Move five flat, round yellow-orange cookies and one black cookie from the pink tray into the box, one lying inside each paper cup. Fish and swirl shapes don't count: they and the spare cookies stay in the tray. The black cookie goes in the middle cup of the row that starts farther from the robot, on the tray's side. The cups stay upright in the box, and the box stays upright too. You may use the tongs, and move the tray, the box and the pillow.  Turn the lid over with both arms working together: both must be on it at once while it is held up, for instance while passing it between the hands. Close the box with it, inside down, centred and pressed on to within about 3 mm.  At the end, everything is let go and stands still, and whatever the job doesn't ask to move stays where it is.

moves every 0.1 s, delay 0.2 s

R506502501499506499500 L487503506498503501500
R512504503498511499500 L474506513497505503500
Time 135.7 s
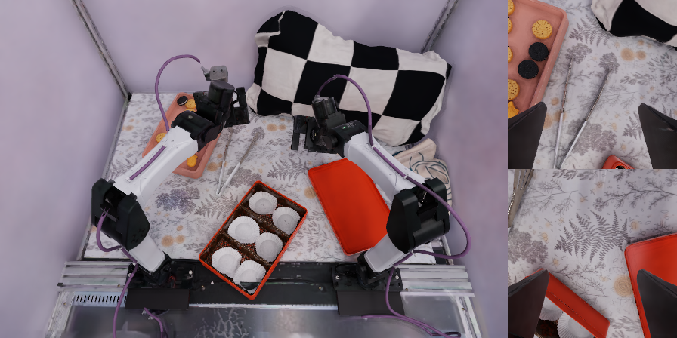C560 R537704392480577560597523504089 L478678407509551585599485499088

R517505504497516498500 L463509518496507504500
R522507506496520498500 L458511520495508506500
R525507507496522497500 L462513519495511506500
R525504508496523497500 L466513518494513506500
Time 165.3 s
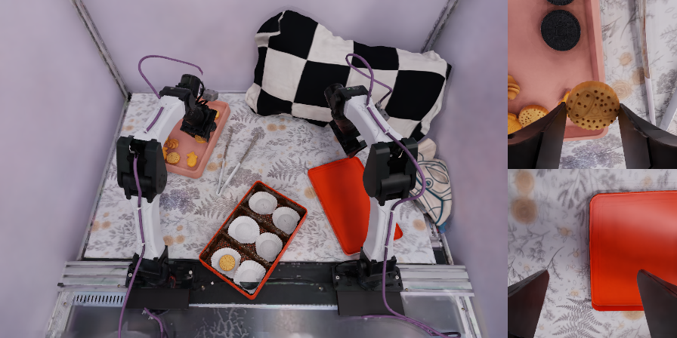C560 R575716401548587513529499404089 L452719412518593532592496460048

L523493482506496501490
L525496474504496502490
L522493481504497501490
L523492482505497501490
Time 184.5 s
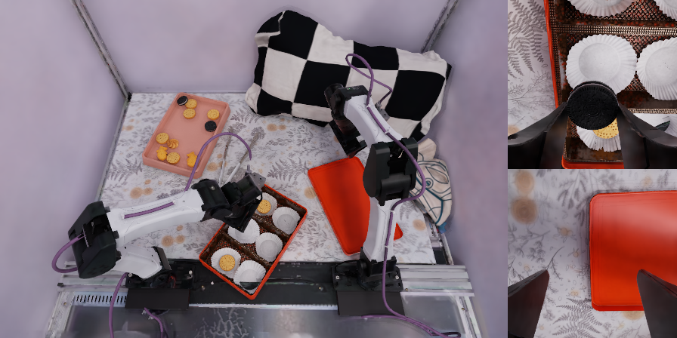C560 R575716401548587513529499404089 L485719336522592532584498446044

L502495497503495500490
L502495498503495500490
L502495499503495500490
L502495500503496500490
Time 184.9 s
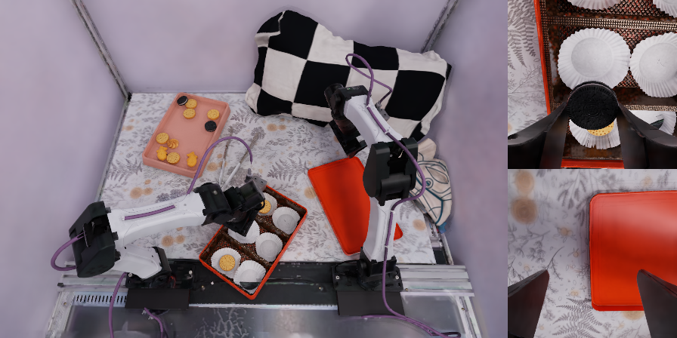C560 R575716401548587513529499404089 L486719333522592532585498448044

L502495501503497500490
L501495503504497500490
L501495504504497500490
L501495504504498500490
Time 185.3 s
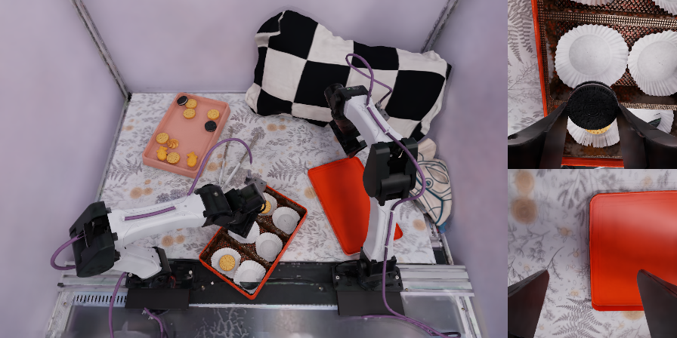C560 R575716401548587513529499404089 L487719332521592532586498449044

L501495504503498500490
L501495503
L502495502
L503495502
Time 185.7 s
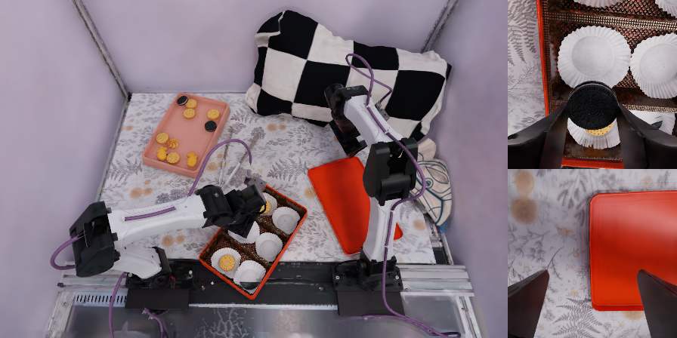C560 R575716401548587513529499404089 L486719333519592535587500451044

L504496502
L504496502
L504496501
L503496501
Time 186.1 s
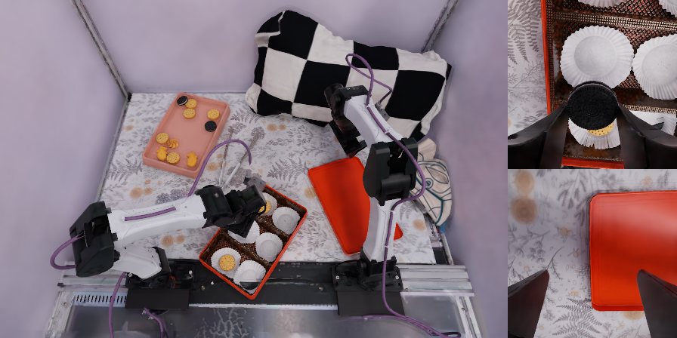C560 R575716401548587513529499404089 L486719333519592535587501451044

L502498501
hold
hold
hold
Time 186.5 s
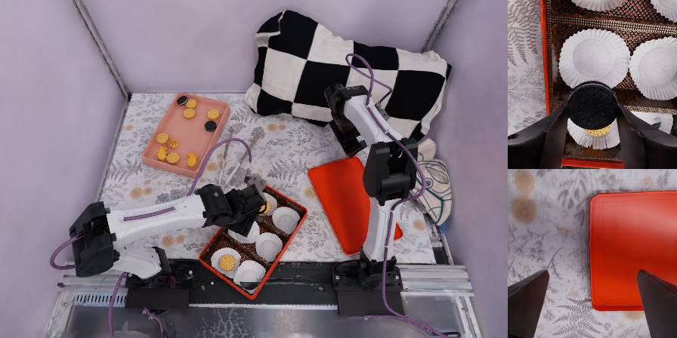C560 R575716401548587513529499404089 L487718333520591536587500451044

L504513507
L508526514
L509529515
L505541511
L499546504
L498547500
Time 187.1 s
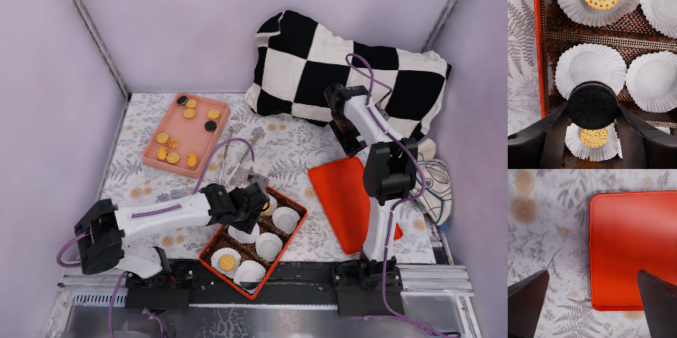C560 R575716401548587513529499404089 L490721336521590537587499452044

L498545500
L499537500
L500532500
L498526499
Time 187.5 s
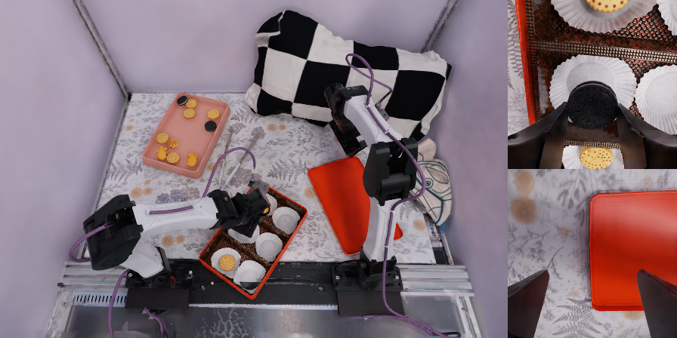C560 R575716401548587513529499404089 L489732337520591537587500451044

L497523499
L495520498
L494519497498501502490
L492518496497501503490
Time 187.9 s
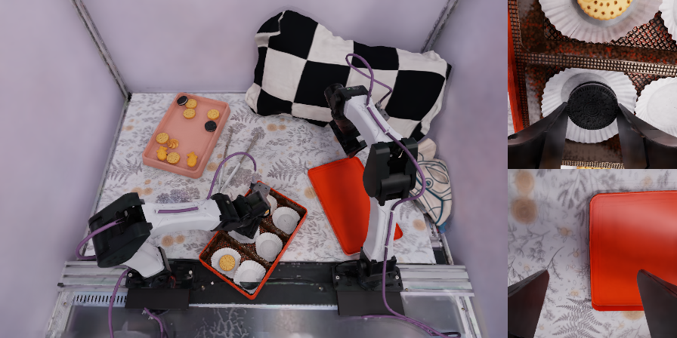C560 R575716401548587513529499404089 L491736337522590538587499451044

L491517495497501503490
L490516495497501503490
L490515495497501503490
L490515495497501504514
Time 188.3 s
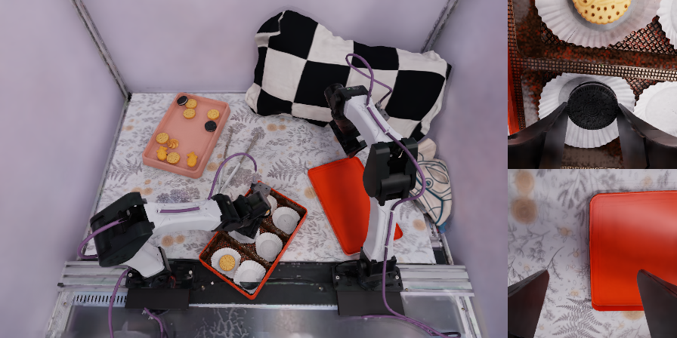C560 R575716401548587513529499404089 L492737338523590538587499451045

L491515495497501504510
L491513496497501503508
L494509497498500502500
L497503499
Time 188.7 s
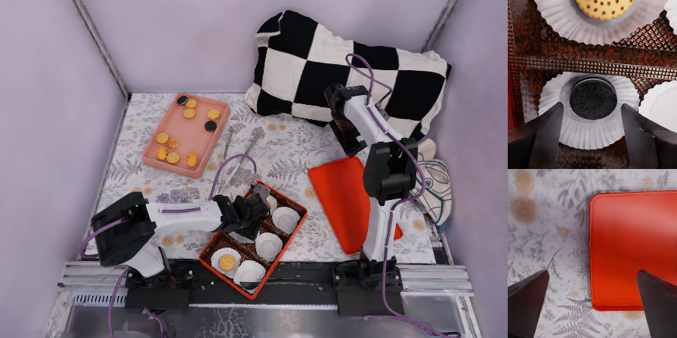C560 R575716401548587513529499404089 L490740337520591536587500451054

hold
L501493501
L501486500
L501462500
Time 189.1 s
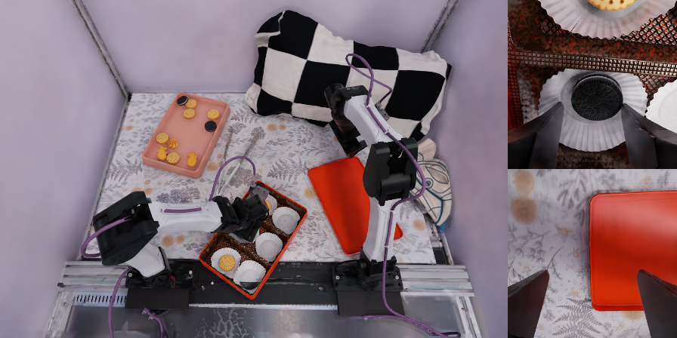C560 R575716401548587513529499404089 L489740336520591536587500451054

L501438501
L498422510501497498500
L488421517501493498500
L469450522498489502500
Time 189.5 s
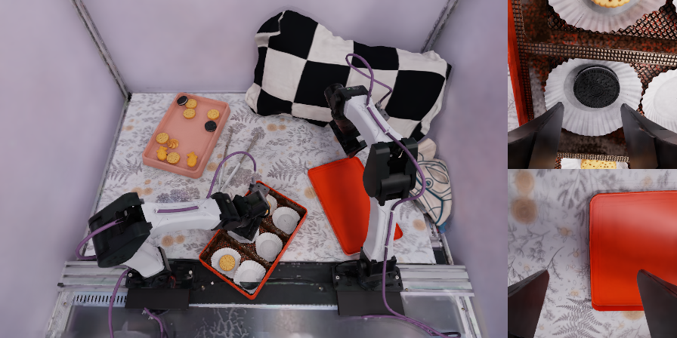C560 R575716401548587513529499404089 L490732337520591535587500451054

L459476523496486505500
L457492525496486505500
L471494518497490503500
L475492520499490500500
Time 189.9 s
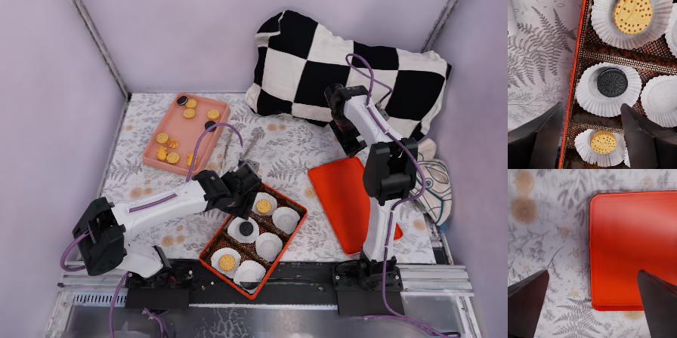C560 R575716401548587513529499404089 L483718346517591538593498463054

L476492523499490500500
L471492529499487499500
L478492524500490499500
L480493525500490499500
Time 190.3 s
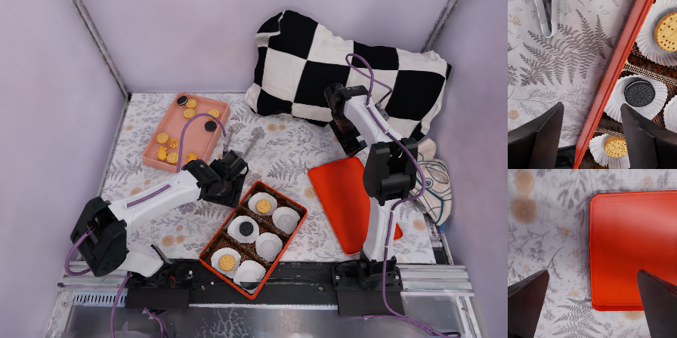C560 R575716401548587513529499404089 L474718353510592538597499476054

L481492527500490499500
L476492534500487499500
L481490530501489499500
L482490529501490499500
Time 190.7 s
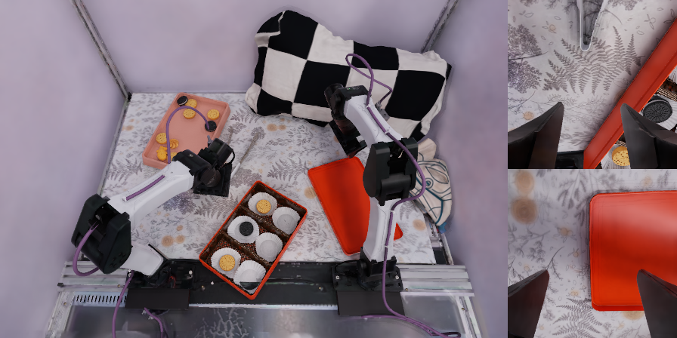C560 R575716401548587513529499404089 L465719361505593537599499489054

L481490530501489499500
L476491536501487499500
L479491530501489499500
L480492529501489499504
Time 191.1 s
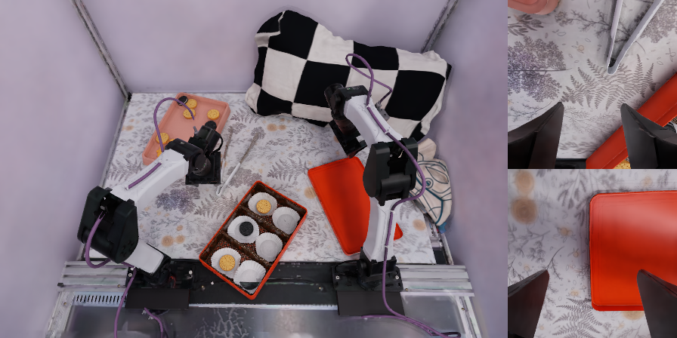C560 R575716401548587513529499404089 L457719370500593536600499503054

L480491530502489499500
L474490537502486499500
L479491530501488500500
L479491530501488500500
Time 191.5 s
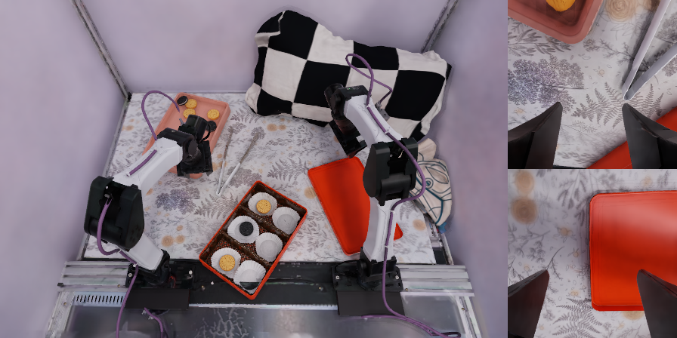C560 R575716401548587513529499404089 L448720380495594535598499518057

L479491529501487500500
L473491534501484500500
L475492527501486500500
L475492527500486500500
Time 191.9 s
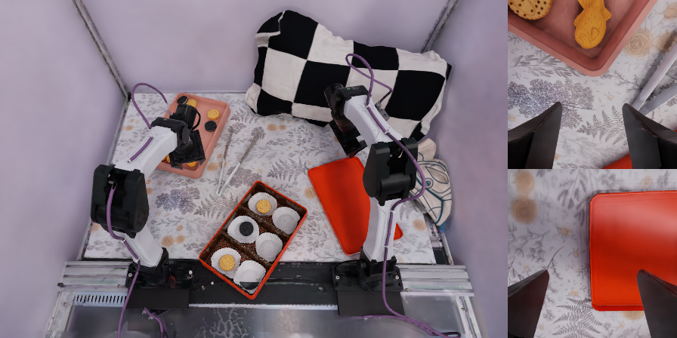C560 R575716401548587513529499404089 L441720389491594534596498530057

L475492527500485500500
L471491534500483501500
L475493526500485501500
L475494524499485501500
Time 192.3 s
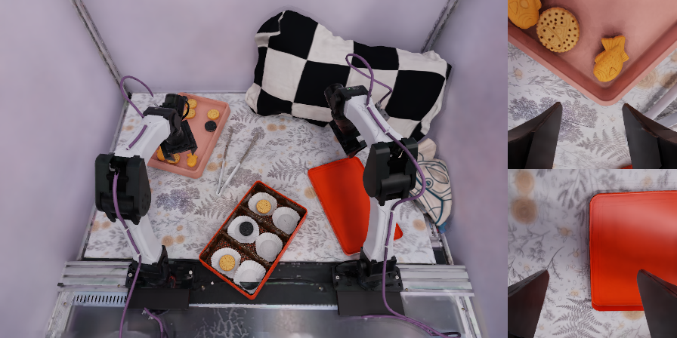C560 R575716401548587513529499404089 L433720399488594532591497542057

L473493524499484501500
L469492531499482502500
L473493524499484502500
L473497521498484502505
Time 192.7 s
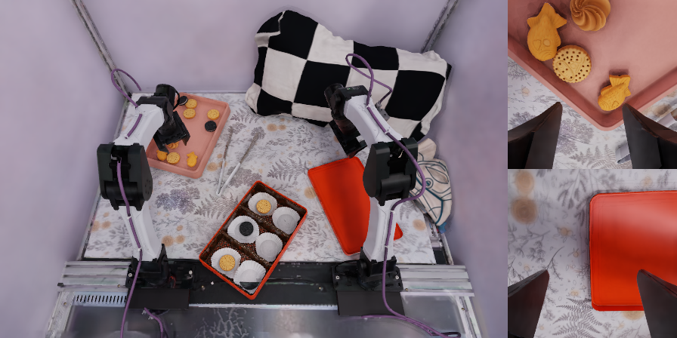C560 R575716401548587513529499404089 L427720407485594530585497552057

L473501520498483502505
L470502525498482502500
L473502521498484503500
L477505514498486503500
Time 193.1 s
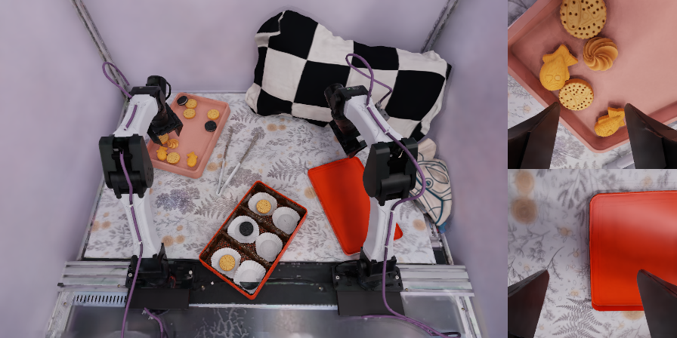C560 R575716401548587513529499404089 L419722416481594527577497563062

L483504509498488502500
L486503508499489502500
L486503508499489502500
L488501505499491503500
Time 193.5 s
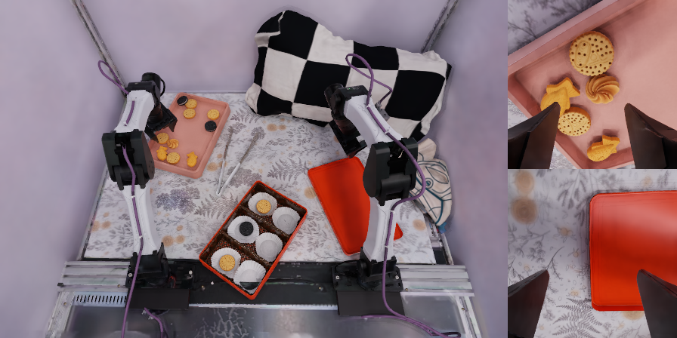C560 R575716401548587513529499404089 L413726422479595523570498572062

L489499504499492503500
L491497504499493503500
L490497504500493503500
L490498504500493503500
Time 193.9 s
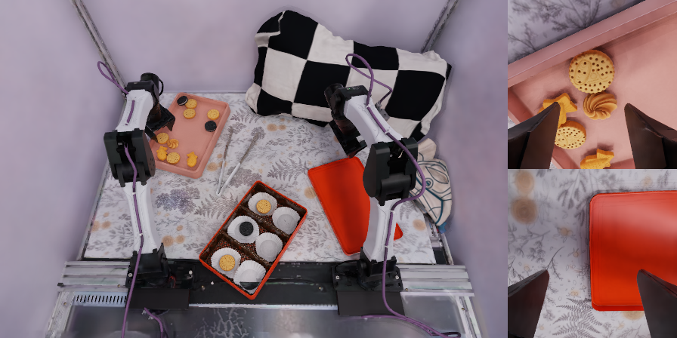C560 R575716401548587513529499404089 L410729425477595521565499576062

L491497501499494503500
L491496503500494503500
L491496503500495503500
L492495501500495503500
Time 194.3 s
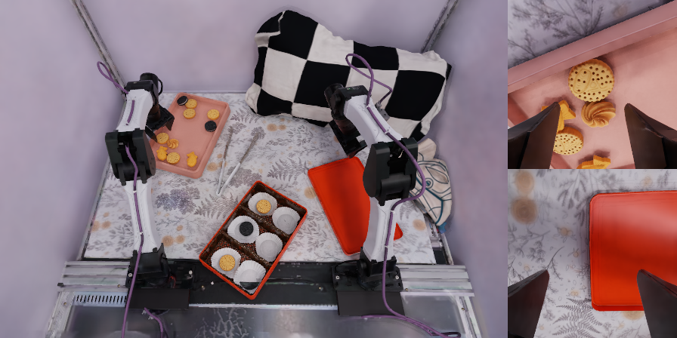C560 R575716401548587513529499404089 L409730426477595521563499578062

L493495500500496503500
L494494499499496503500
L495493499500497503500
L495493499500497503500
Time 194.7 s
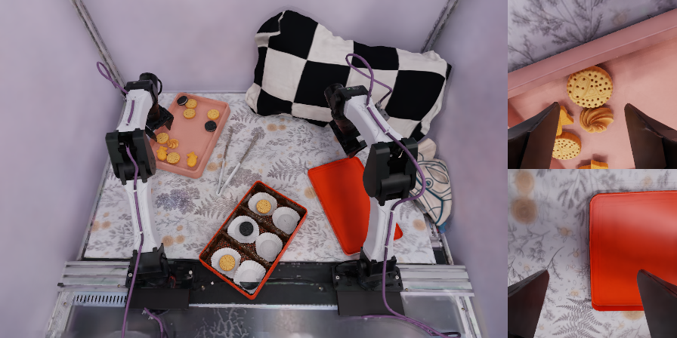C560 R575716401548587513529499404089 L408731427476595521562498579062

L495493498500497503500
L496493498499497503500
L497493499
L498495501
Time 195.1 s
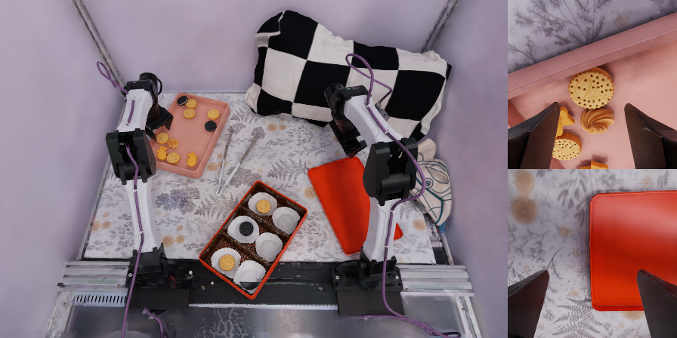C560 R575716401548587513529499404089 L407731427475595520561500579062

hold
L501504498
L501504499
L501502500
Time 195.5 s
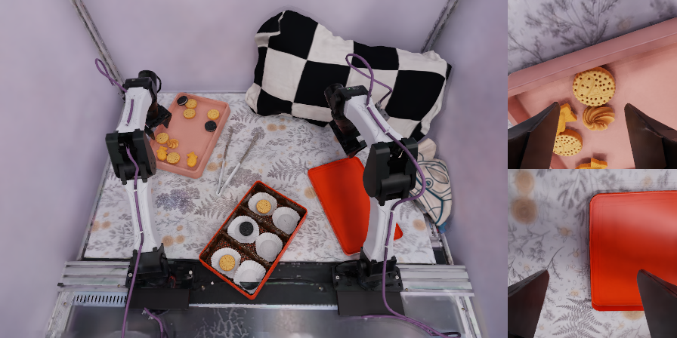C560 R575716401548587513529499404089 L406729427473594519559501581062

L501502500
L501502500
hold
L501502500
L501502499
L501502499
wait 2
L502509500
L502518500
L502522500
L502521502
L502513506503500500500
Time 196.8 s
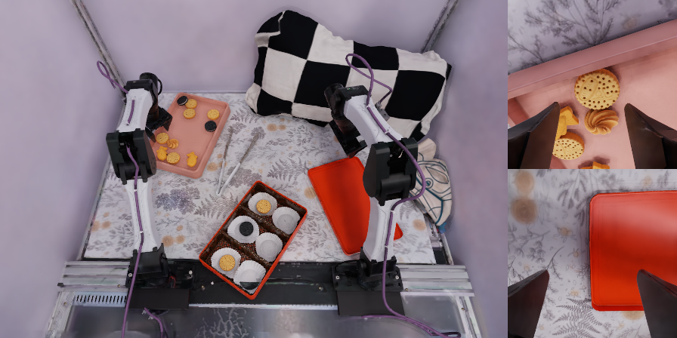C560 R575716401548587513529499404089 L407732425473595517559503581062

L502509508504500500500
L501506506503500500500
L501504505
L501501505
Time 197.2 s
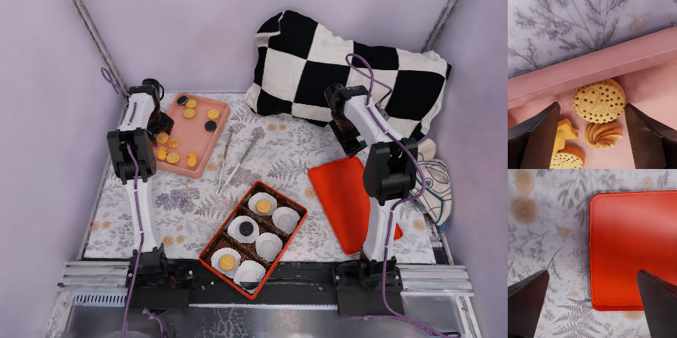C560 R575716401548587513529499404089 L407737425473595516559503581062

L501501504
L501500503
L501500503
L501500502
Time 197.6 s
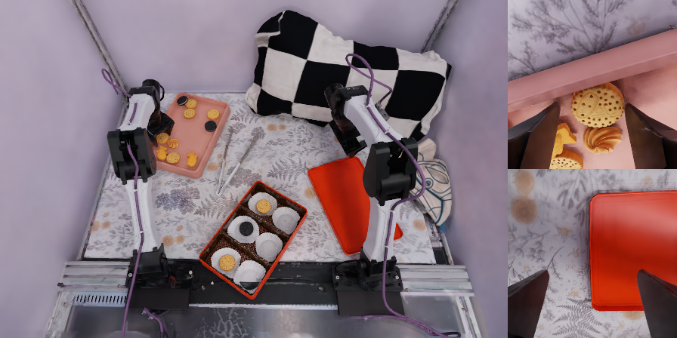C560 R575716401548587513529499404089 L407738426473595517559502581062

hold
L501499501501500500473
L501499501501500500473
L500499500500500500480
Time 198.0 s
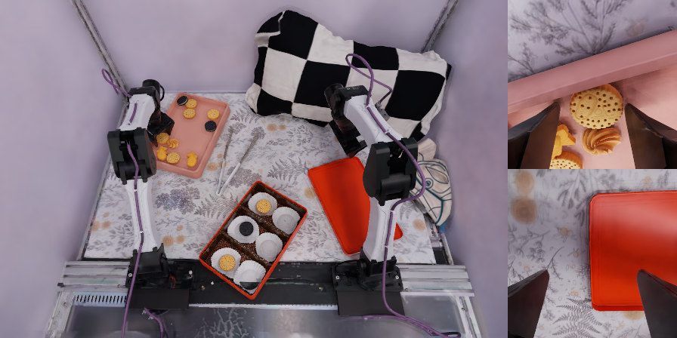C560 R575716401548587513529499404089 L407738426473595518559501581055

L500499498499500500488
L500499498499500500488
L500499498499500500488
L500492498
L500485498
L500471499
L499457500
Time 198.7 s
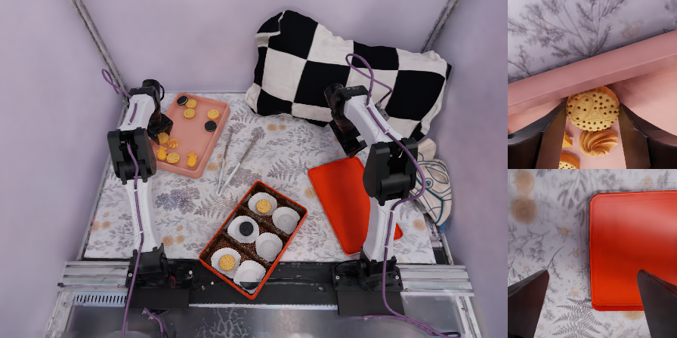C560 R575716401548587513529499404089 L407738427473594519559500581048

L502439500503503500490
L505432495503506501490
L513451478499514500490
L520462467498521500490
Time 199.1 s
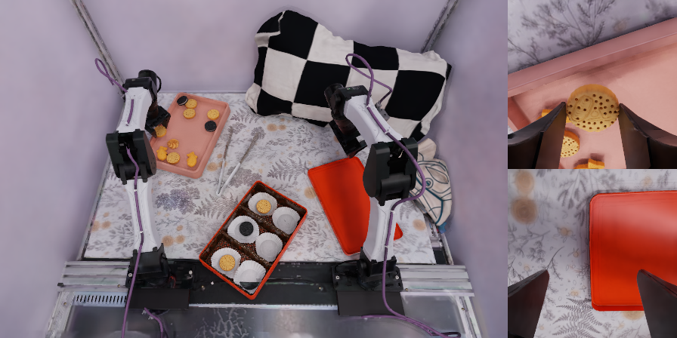C560 R575716401548587513529499404089 L407727428473594521559499581048

L527472462499528499490
L532475469503531499490
L533480479508533498490
L532486482508534498490
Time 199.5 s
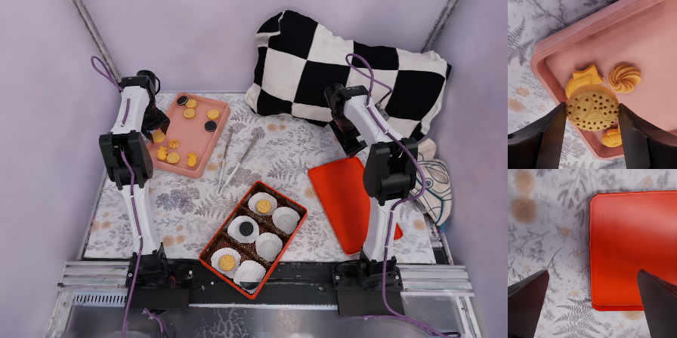C560 R575716401548587513529499404089 L410720414476596516570506571048

L531488482508534498490
L531487483508534498490
L532487482508534497490
L532487481508534497490
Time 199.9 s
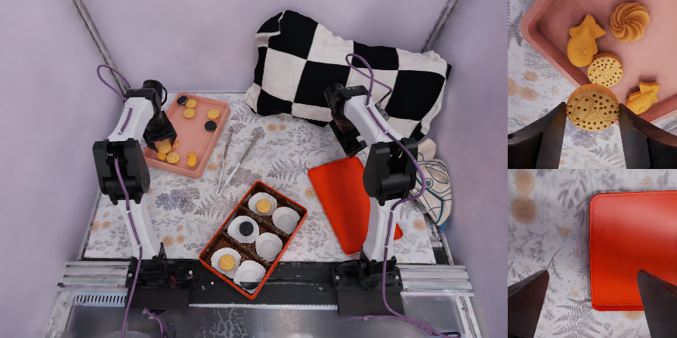C560 R575716401548587513529499404089 L420719401484596522589505545048

L532488480508534497490
L532489479507534497490
L533490478507534497490
L533491477506534497490
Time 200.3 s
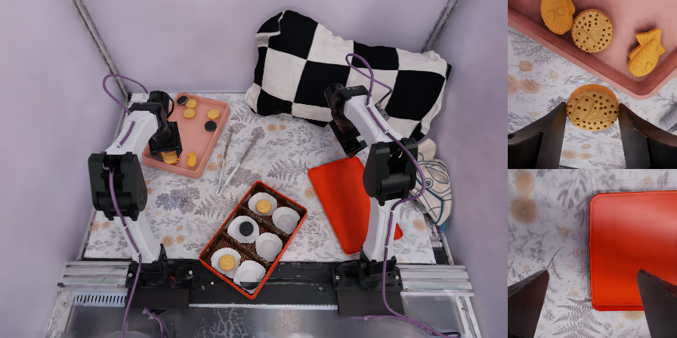C560 R575716401548587513529499404089 L427718391492596527598503518048

L533492476505534496490
L533492476505534496490
L533492475505533496490
L534493473505533496490
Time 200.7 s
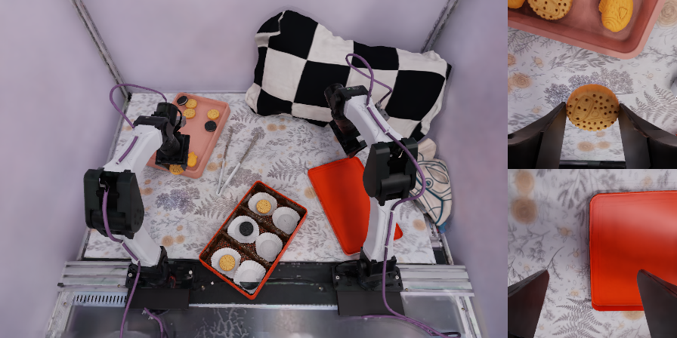C560 R575716401548587513529499404089 L435718380501596528599502489048

L534493473504533496490
L534494472504534496490
L534495472503533496490
L534496469502533496490
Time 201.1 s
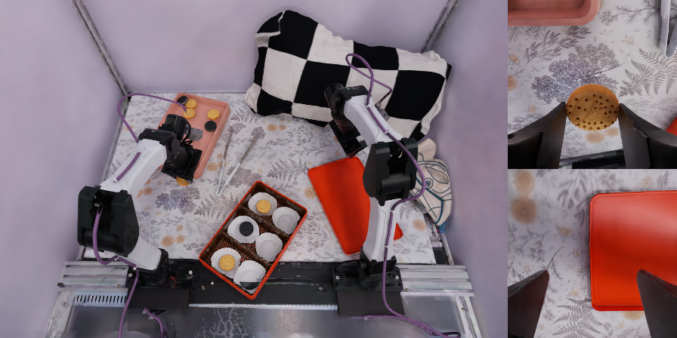C560 R575716401548587513529499404089 L442718371509596528593502464048

L532495470502531496490
L528496472501528496490
L524496475500524496490
L518497484500517496490
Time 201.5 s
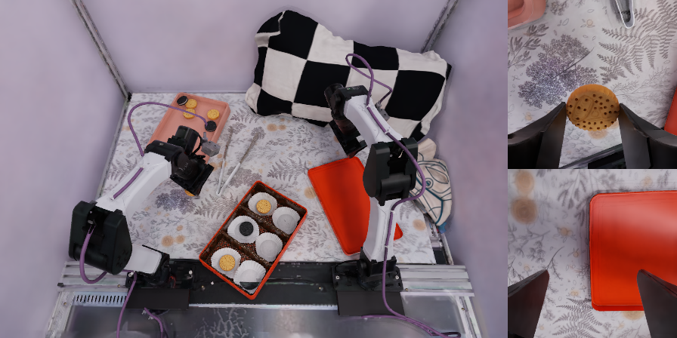C560 R575716401548587513529499404089 L450717362517595526579502439048

L516497486499515496490
L515497487499513496490
L516497487499513496490
L515497487499512496490
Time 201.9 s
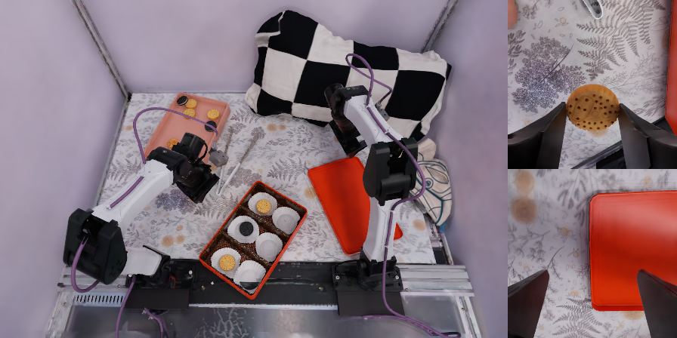C560 R575716401548587513529499404089 L453717357521595523570502428048

L514497488499511496490
L513497488499511496490
L514497488499511496490
L513496489500510496490
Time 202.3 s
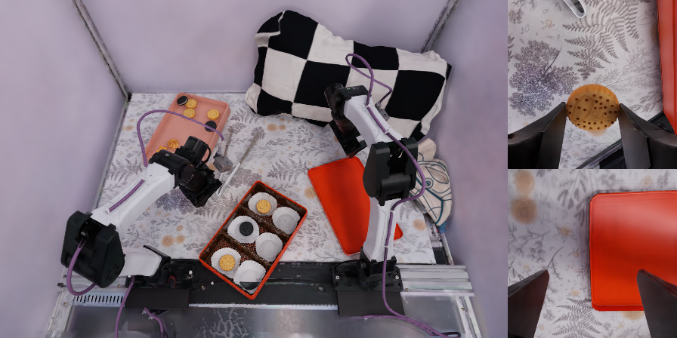C560 R575716401548587513529499404089 L455717354523595521564502423048

L512496492500508496490
L510497494499507496490
L508497496499505496490
L508497497499505496490
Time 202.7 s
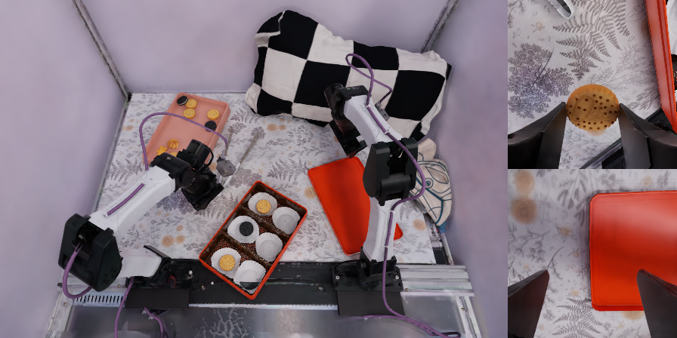C560 R575716401548587513529499404089 L457717352524595520559502419048

L508497497499504497490
L508497497499504497490
L507497497499504497490
L506497499499503497490
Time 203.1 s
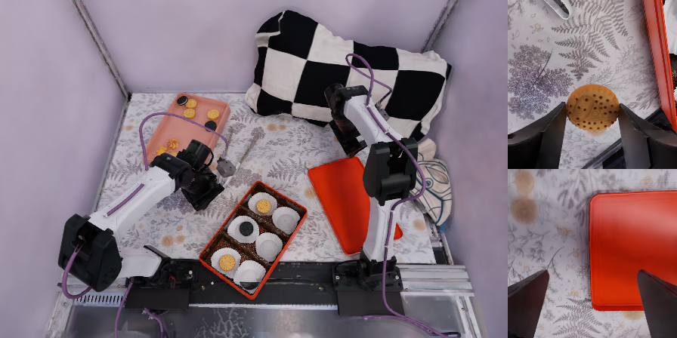C560 R575716401548587513529499404089 L457717351525595519558501419048

L504497500
L503497501
L501497503
L501497503
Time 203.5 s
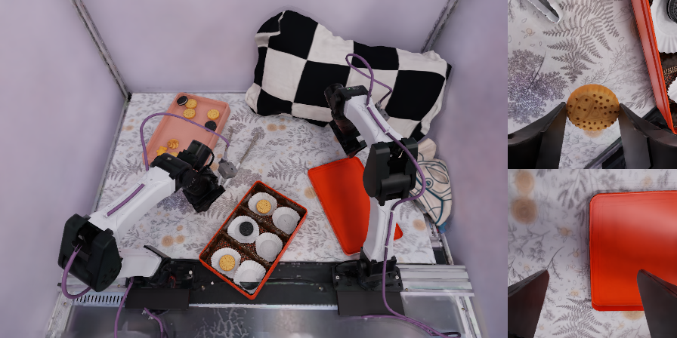C560 R575716401548587513529499404089 L459717350528595516555498417048

L500497503
L500498503
L500497503
L500498503
L500498503
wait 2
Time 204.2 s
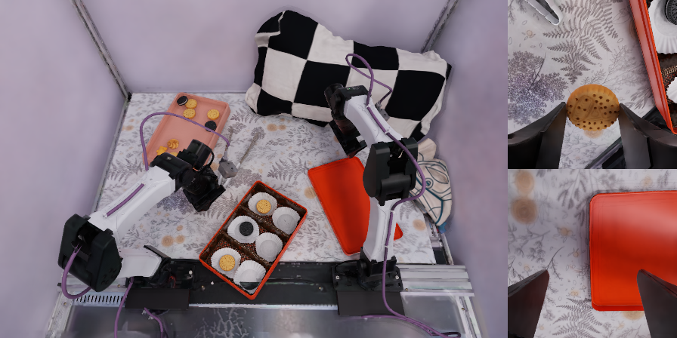C560 R575716401548587513529499404089 L459717350528594517555498417048

L508501489501508501490
L516502477500516501490
L522502467500524501490
L522503460500527501490
L519506458499527501490
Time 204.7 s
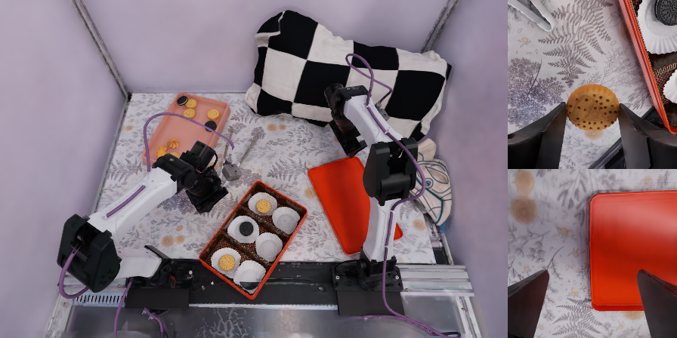C560 R575716401548587513529499404089 L464715347531594515545500410048

L518509456498527502490
L516512455497526502490
L516512455497526503490
L516512456497526503490
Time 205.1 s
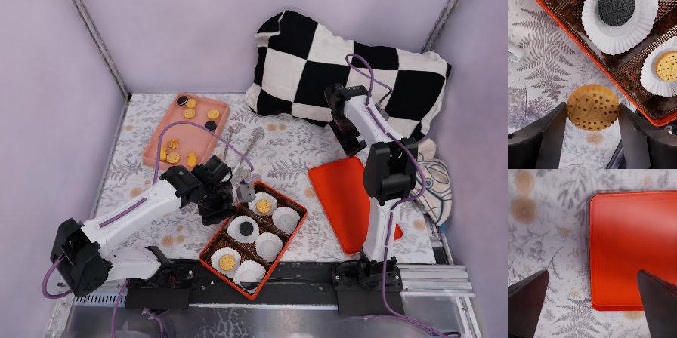C560 R575716401548587513529499404089 L471714337535593509521502402048

L516511457497527503490
L516511458497527503490
L516511459497527503490
L517511459498527503490
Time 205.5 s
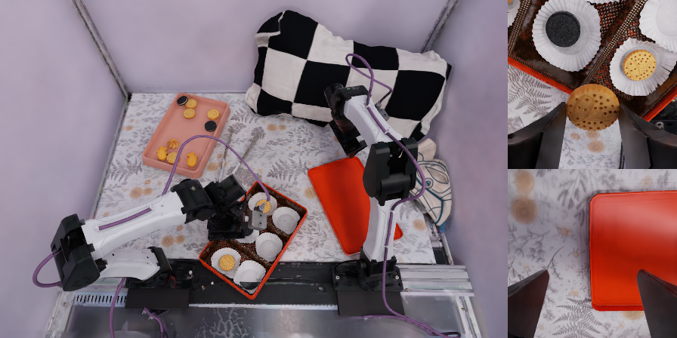C560 R575716401548587513529499404089 L479715325535594499492502400048

L519508460498527502490
L521505464499525501490
L521503470499522500490
L519502475499518499490
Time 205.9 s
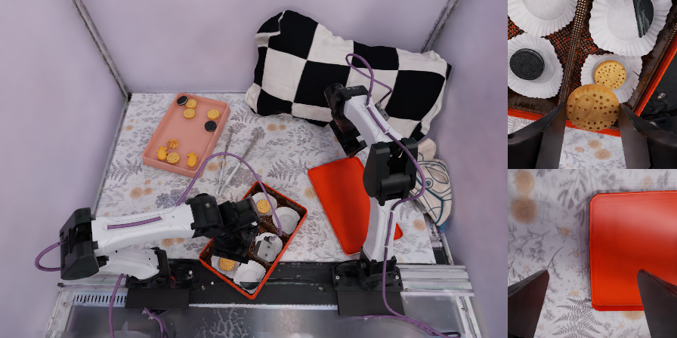C560 R575716401548587513529499404089 L484717312530595488464499407048

L513502484499512499490
L511501486499511499490
L511501488499510499490
L511502486499510499490
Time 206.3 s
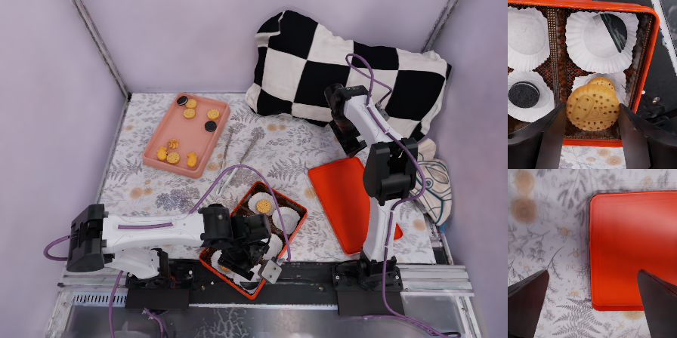C560 R575716401548587513529499404089 L489718305527595482449499414048

L509502487499509499490
L508502488499508499490
L509501489499507499490
L509502489499507499490
